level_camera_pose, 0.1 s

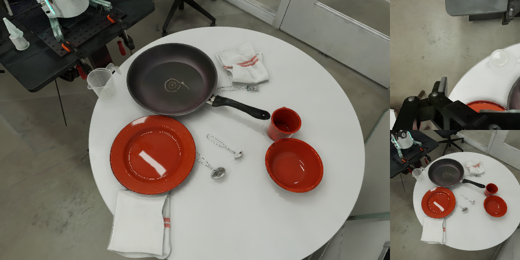R -363 380 503, -23 97 -5, 68 20 70, 89. Camera 741, 1 89 46, 100 -1 0
R409595376477597495568520570089

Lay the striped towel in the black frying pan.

R413596376478597495569519570089
